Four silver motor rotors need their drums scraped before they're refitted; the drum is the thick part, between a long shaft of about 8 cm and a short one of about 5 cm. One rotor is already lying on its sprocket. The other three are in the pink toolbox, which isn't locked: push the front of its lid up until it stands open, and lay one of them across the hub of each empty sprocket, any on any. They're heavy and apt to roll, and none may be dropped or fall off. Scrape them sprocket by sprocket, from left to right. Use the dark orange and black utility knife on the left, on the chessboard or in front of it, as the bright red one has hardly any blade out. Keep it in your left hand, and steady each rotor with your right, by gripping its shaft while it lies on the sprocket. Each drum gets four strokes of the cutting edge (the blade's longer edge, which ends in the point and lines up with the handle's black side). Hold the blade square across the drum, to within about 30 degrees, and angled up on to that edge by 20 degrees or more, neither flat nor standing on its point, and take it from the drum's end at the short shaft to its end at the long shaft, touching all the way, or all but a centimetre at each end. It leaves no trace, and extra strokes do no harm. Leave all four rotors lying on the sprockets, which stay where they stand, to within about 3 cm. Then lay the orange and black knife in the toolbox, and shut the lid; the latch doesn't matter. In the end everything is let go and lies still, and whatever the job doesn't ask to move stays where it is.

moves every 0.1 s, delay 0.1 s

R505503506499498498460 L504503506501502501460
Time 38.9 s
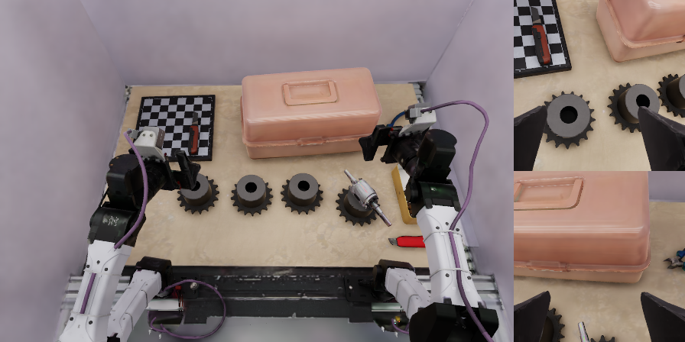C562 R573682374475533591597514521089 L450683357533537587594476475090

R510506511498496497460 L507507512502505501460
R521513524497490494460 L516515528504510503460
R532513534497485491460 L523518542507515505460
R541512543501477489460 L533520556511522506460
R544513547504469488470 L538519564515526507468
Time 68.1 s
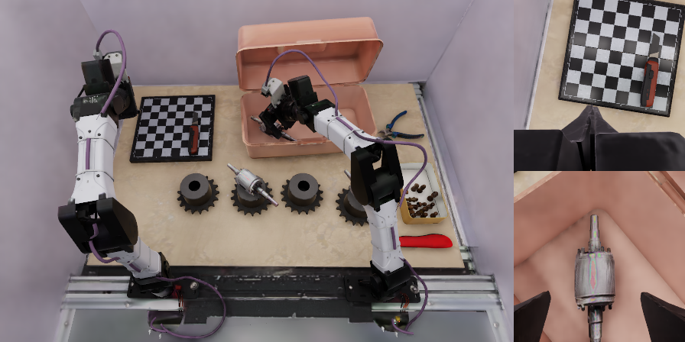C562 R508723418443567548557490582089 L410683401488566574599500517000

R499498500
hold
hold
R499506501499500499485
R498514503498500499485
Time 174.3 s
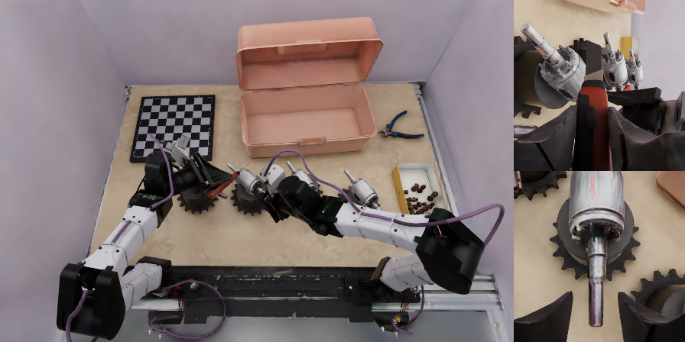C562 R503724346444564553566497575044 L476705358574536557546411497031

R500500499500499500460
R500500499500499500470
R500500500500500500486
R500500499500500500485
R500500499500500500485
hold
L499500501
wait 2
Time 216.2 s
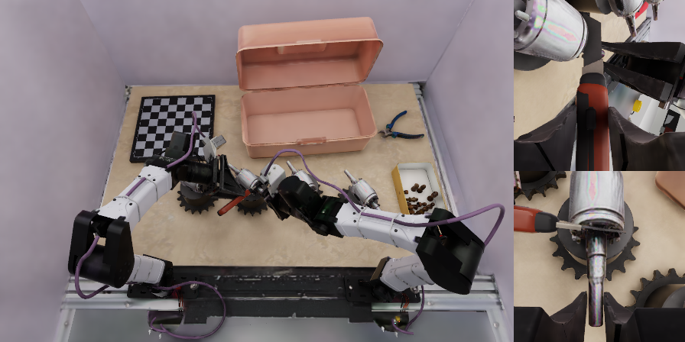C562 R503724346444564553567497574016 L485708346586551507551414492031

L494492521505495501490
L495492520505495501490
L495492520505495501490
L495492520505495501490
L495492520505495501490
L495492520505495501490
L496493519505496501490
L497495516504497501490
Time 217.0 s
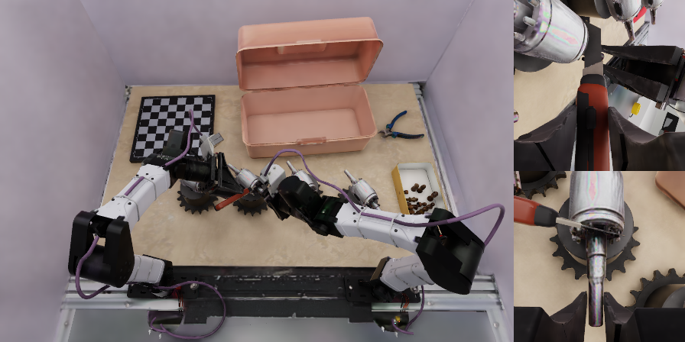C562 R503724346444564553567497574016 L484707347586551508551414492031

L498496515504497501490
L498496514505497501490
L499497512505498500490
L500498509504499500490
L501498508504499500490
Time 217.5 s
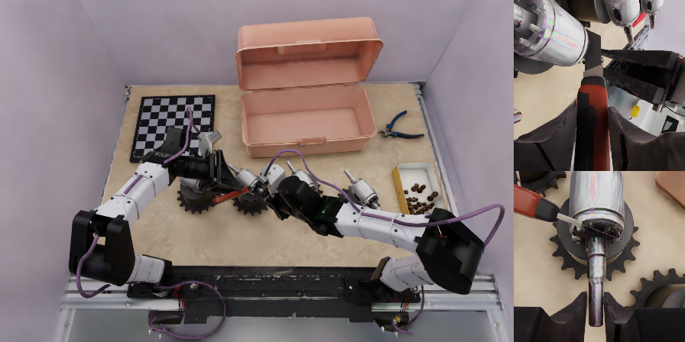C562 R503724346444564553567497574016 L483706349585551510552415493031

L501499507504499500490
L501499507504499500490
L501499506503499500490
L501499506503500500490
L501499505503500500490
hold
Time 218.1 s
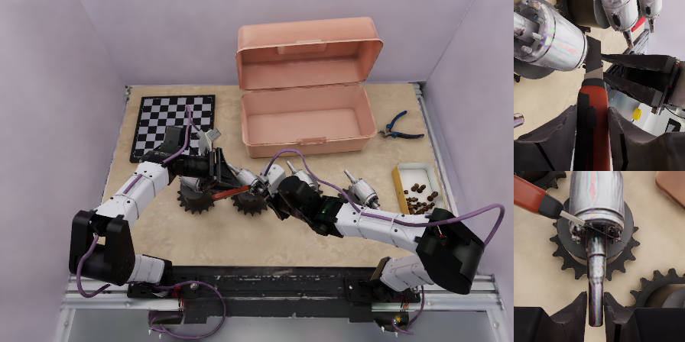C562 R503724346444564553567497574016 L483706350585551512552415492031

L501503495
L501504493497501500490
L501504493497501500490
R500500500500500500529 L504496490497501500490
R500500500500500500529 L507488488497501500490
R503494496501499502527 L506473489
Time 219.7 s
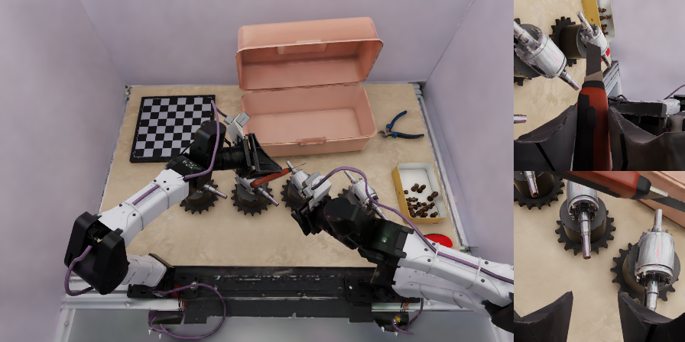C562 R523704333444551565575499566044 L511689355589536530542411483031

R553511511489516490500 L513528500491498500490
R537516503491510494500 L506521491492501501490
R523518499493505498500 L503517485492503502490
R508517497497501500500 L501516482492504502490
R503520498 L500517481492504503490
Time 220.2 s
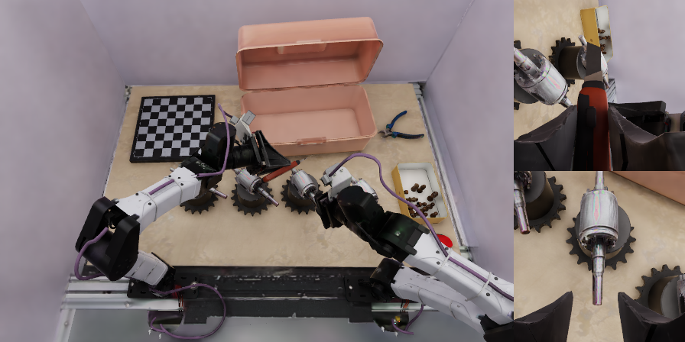C562 R539709337462563568585496552044 L516692361587533536540409486031

R500513500 L500518481492504503490
R497504503 L501519480491505503490
R495496505502500503500 L499517483492504503490
R495495506502501503500 L500511485494504502490
R495495506502501503500 L500507488495503502490
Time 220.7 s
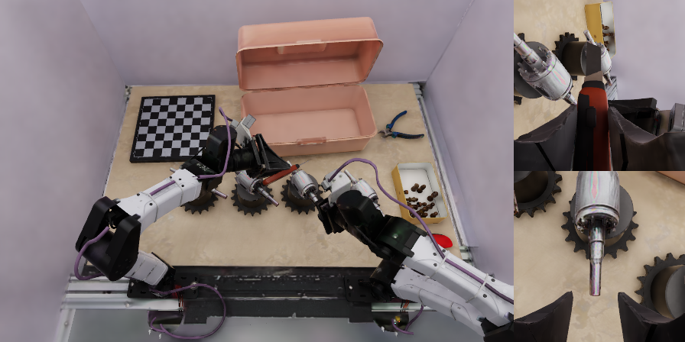C562 R540714335463566565585496552044 L516695359587535535541409489031

R496495506502501503500 L500503492497503501490
R496495506502501503500 L500500496
R497496504502501502500 L500498499
R498498503 L500497500
L500497501
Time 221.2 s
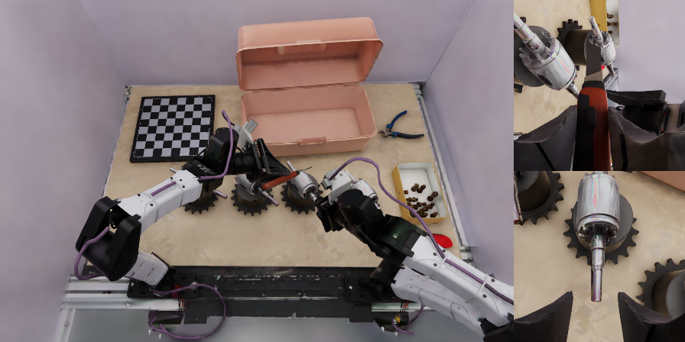C562 R539713336461564567585497552044 L516698356587538530542410493031

L500497502
L500497502
L500497502
L500497501
L500497501
L501497501
L501497501
R500508501 L500502506501499500490
R499515503 L499507511500498500490
R497524506 L500513513499499500490
R496528508 L501519516498499500490
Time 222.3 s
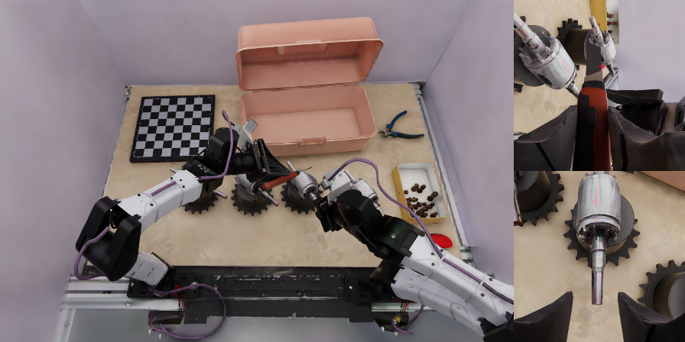C562 R539716336462564567585497552044 L516698356587538530542410493031

R495522510 L501519515
R494514510502500503500 L501515513
R494503508503499504500 L501507509
R494497506503499504500 L501504507
R495496503502498503500 L500504506
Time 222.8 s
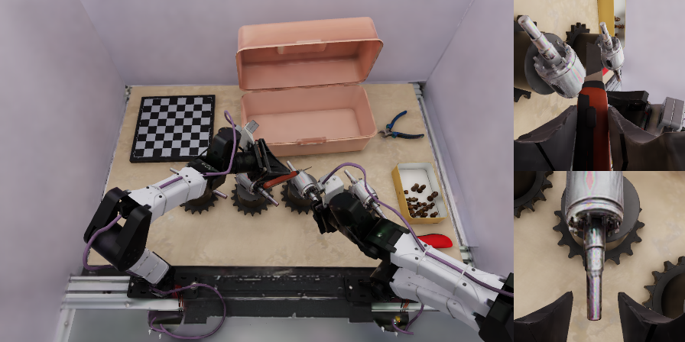C562 R539725339464566566586497550044 L516703359587540529543410495031

R496497502 L500505505
R498498501 L499506505
R498499500 L499506505
L499506504
L499504502
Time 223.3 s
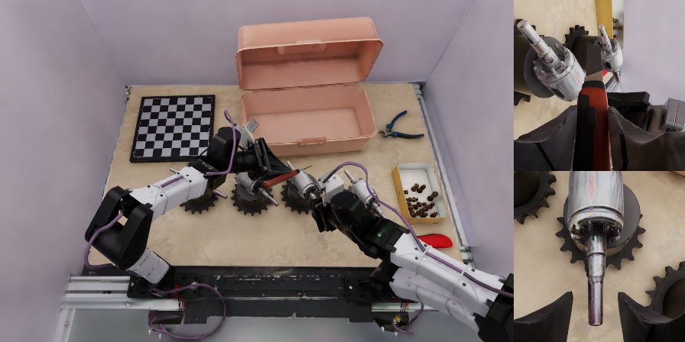C562 R538724339463564567586498550044 L517703360587539530542409494031

L500502500
hold
L499502499
L499502499
L499502499
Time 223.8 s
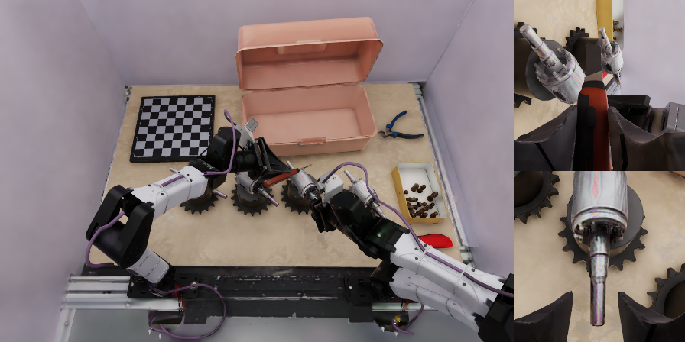C562 R537724339461564566585498552044 L517703361587538530542409494031

L499502499
L499502499
hold
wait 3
R501500500500501500460
R501500500500501500460
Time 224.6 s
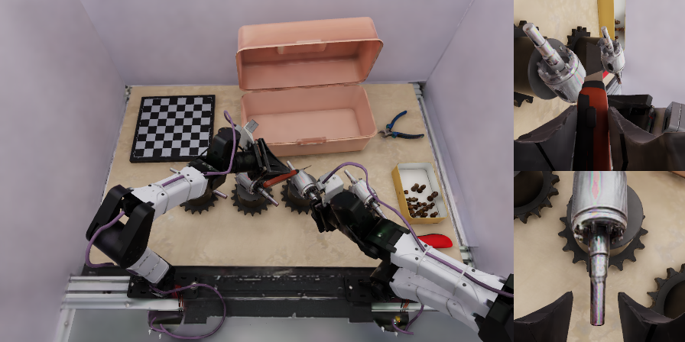C562 R537724339461564566585498552038 L516704361587539530542410495031

R501500500500501500470
R500500500500500500486
R500500500500500500485
R500500500500500500485
hold
L500500500499500501490
L500505501
L501509501497500502490
L501512502497500503490
L501514502496500503490
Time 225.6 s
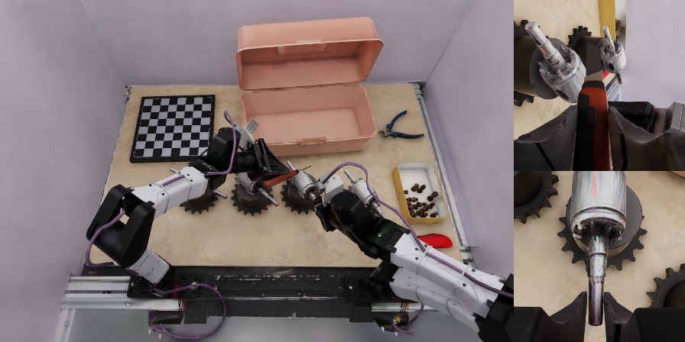C562 R538724339462564566585497552016 L516705361587540530543410496031

L505510496497502502490
L509508491498503502490
L515509483498505502490
L518509477497507503490
L523510470497509503490
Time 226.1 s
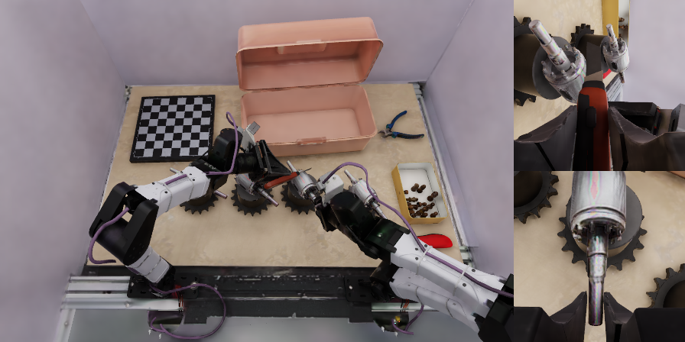C562 R538724339462564566586497552016 L518706359587540528543410495031

L523510467497510503490
L522510466497510503490
L522510465497510503490
L515502474499507502490
L508494483500504501490
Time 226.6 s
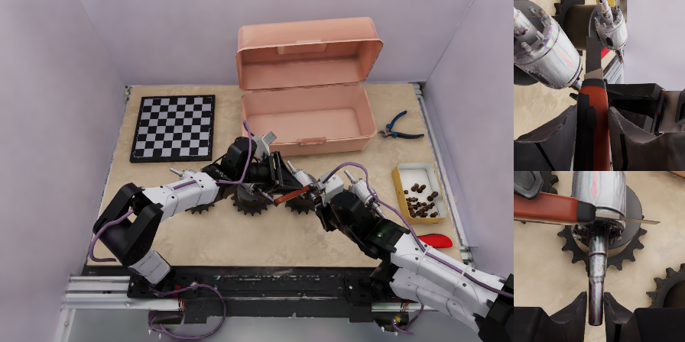C562 R538724339462564566586498552016 L526707348590541516542410491031

L496480496503499499490
L489467504505496497490
L480462512506492498490
L473463519506488499490
L473480528503487501490
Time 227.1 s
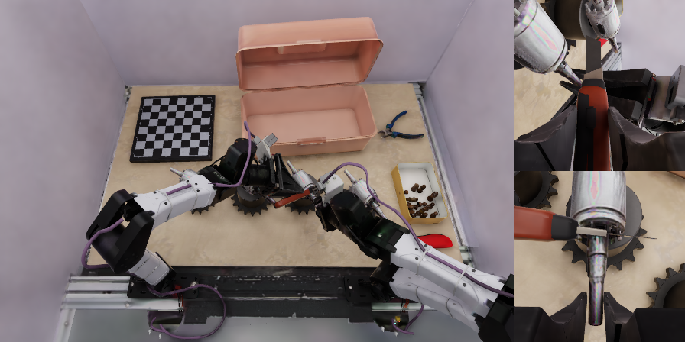C562 R538724339462564566586498552016 L524701346590539517541410490031

L477496533501487502490
L485510533500490502490
L493516531499493501490
L499518524499496501490
L503515519
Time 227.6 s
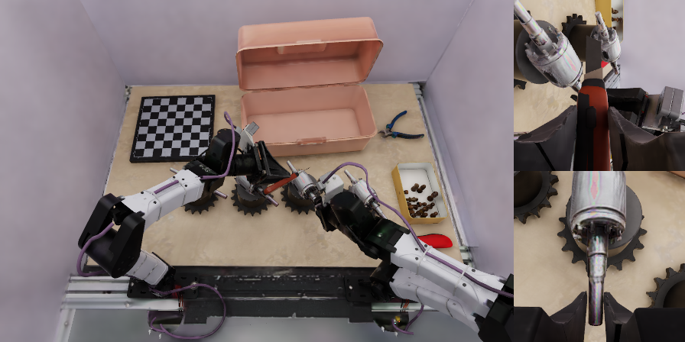C562 R538724339462564566586498552016 L516702356587541528544410496031

L504503512502499498490
L505495507504500497490
L504494505503500498490
L503494504503500498490
L503494504502500498490
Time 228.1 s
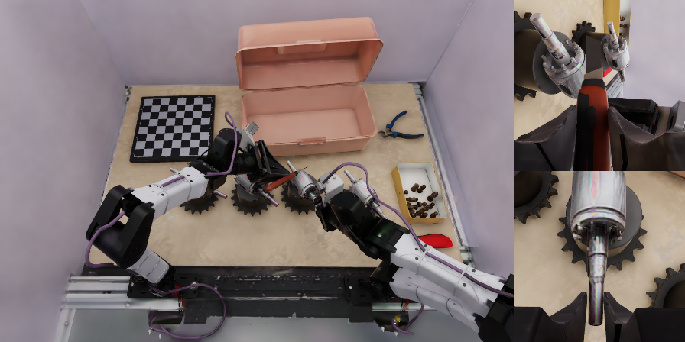C562 R538724339462564567586498552016 L516705359586542529544410497031

L503495504
L503495503
L502496503
L501496502
L501496502
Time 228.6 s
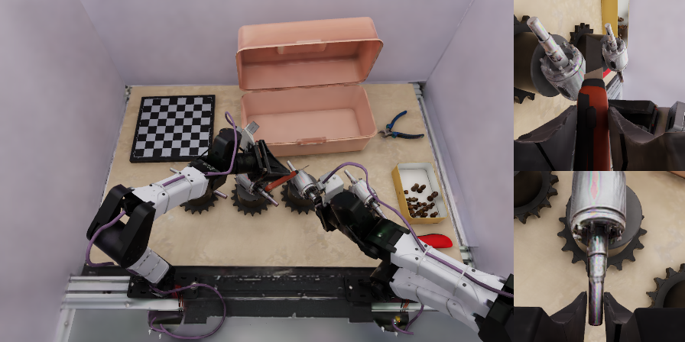C562 R538724339462564567586498552016 L517705360587540529543410496031

L501497501
L501497502
L501497501
L501497501
L500498501
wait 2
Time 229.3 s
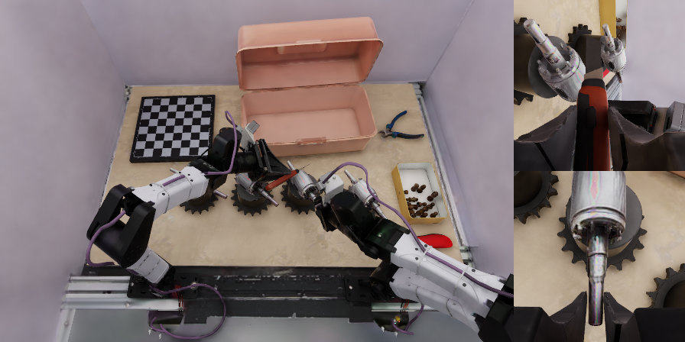C562 R538724339462564567586498552016 L517704360587540529543410495031

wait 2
L502500497500501500490
L504501495
L504501495
L504501495
L502501497
L502501497
L502501497
L501501498
L500502499
L499502500
L499502500
L499502500
L499502500
L499502500
L499502500
L499502500
L499502500
hold
L500506499499501502490
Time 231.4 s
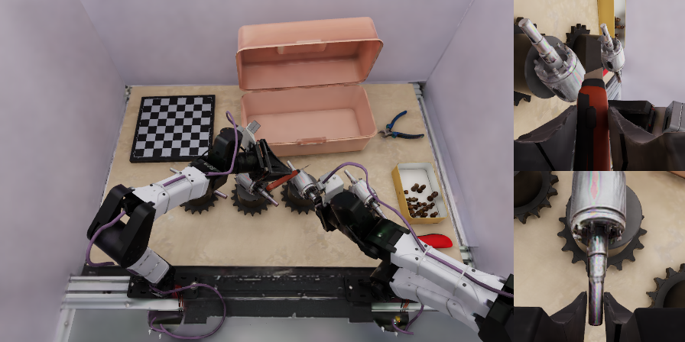C562 R538724339462564567586498552016 L517704360587539529542410495031

L500510499498501502490
L500513500497501503490
L500516500496501503490
L504514495497502503490
L508510489498504502490
L513508481498506502490
L517509475498508502490
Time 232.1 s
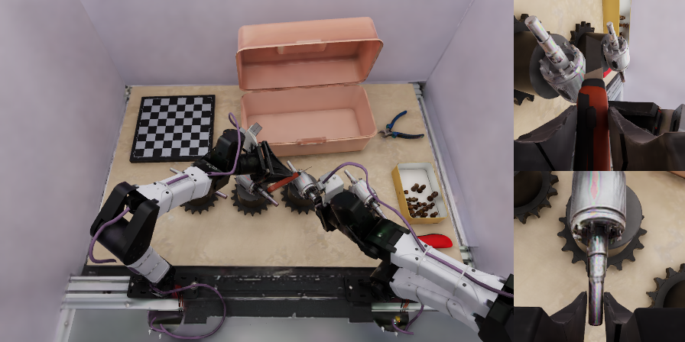C562 R538724339462564567586498552016 L519707359587541527544410496031

L518509472498509502490
L518510470498509502490
L517510469498510503490
L516510468497510503490
L509503477499507502490
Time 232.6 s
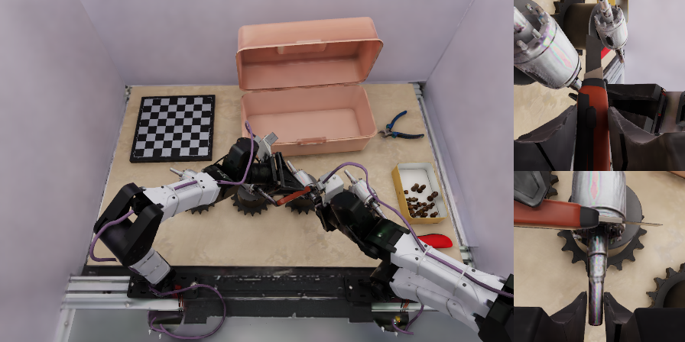C562 R538724339462564567586498552016 L526707347590541517543410491031

L503494487501504500490
L493482498502499499490
L486471503504497498490
L483470516501497500490
L483474529498498502490
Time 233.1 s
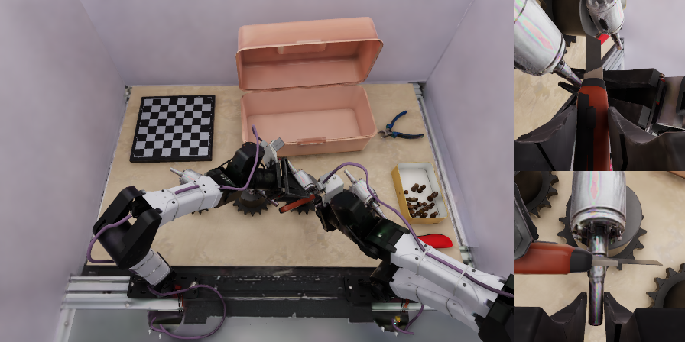C562 R538724339462564567586498552016 L528704343590540514542410489031

L481488539494499503490
L479499538492502502490
L478513525491505501490
L480518515491506499490
L486512505494507498490
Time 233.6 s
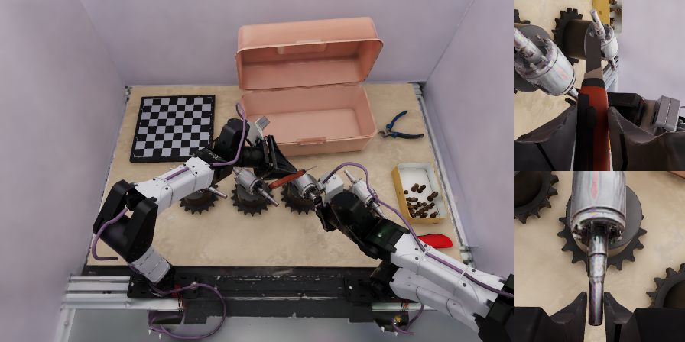C562 R538724339462564567586498552016 L520701359589542518543410497031

L491507500497507497490
L495502496499506497490
L498501495499506497490
L498502496500505498490
L498503496499504499490
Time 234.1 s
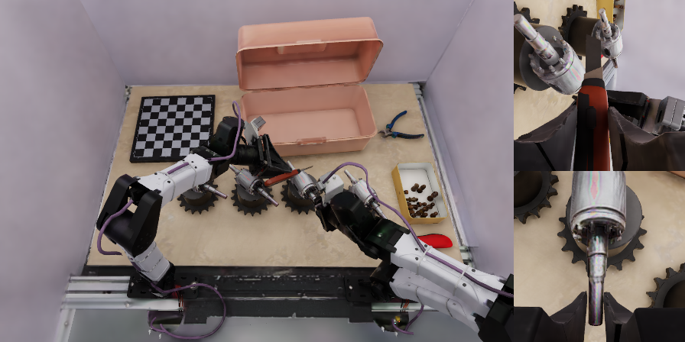C562 R538724339462564567586498552016 L518703360590541514542409499031

L497504497499504499490
L497504497499503499490
L497504497499503500490
L498503497
L499501498
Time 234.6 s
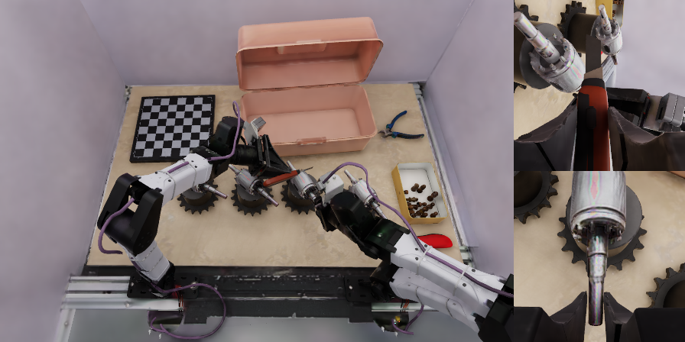C562 R538724339462564567586498552016 L517703360591540512541409498031

L499501498
hold
hold
hold
hold
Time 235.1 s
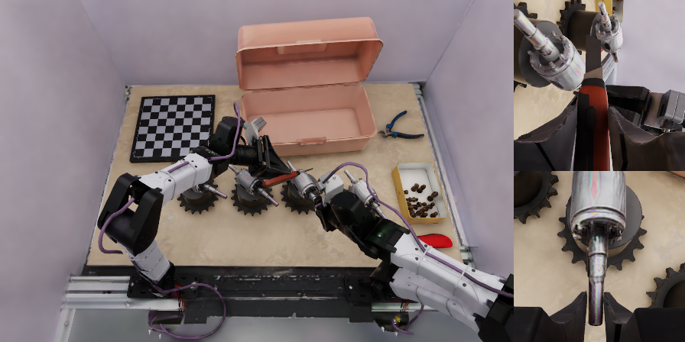C562 R538724339462564567586498552016 L517704359591540511540409497031

hold
hold
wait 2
L499499504
L497499506501498500490
L497500507
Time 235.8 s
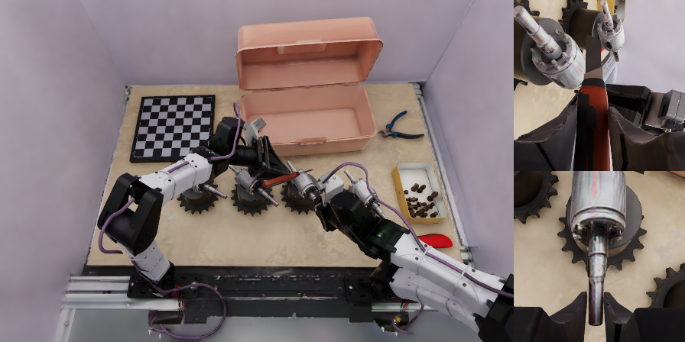C562 R538724339462564567586498552016 L517704359591541510541409499031

L497500506500498500490
L499500504
L500500503
L501500502
hold
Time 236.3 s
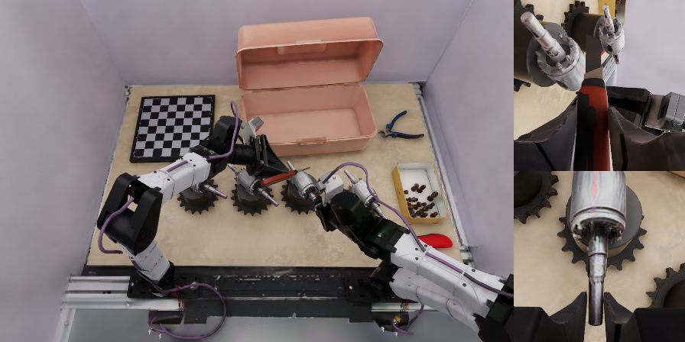C562 R538724339462564567586498552016 L516704361591541512541409499031

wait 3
L501499502
L501499502
L501498502
L501498501
L500498501
L500498501
L501501502
L501504502500500500490
L501508502499500501490
L500511502498500501490
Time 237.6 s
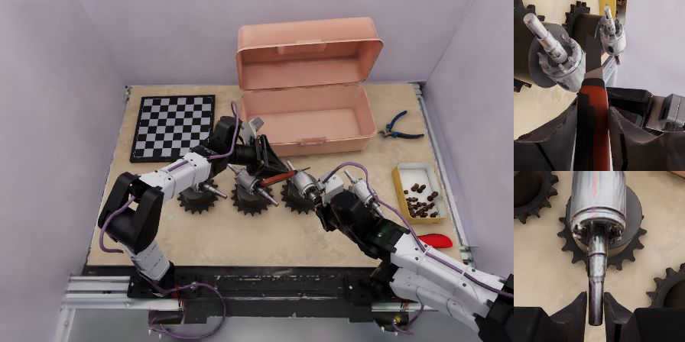C562 R538724339462564567586498552016 L516705361590541512541409500031

L504509496498501501490
L508508490498503501490
L513508482498506502490
L517509476498507502490
L521509468498509502490
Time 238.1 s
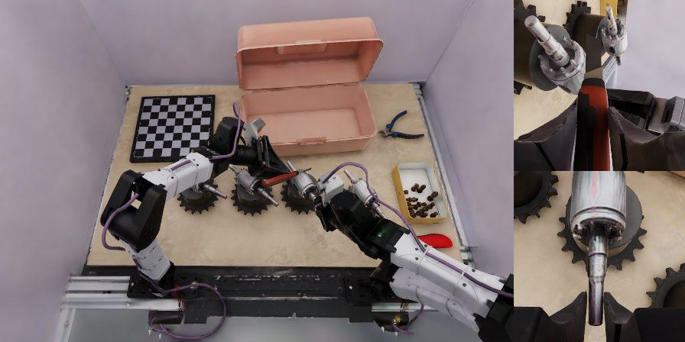C562 R538724339462564567586498552016 L517706360591541510541409500031

L522509465498510502490
L520509465497510503490
L518510465497510503490
L511502475499507502490
L504494483501504500490
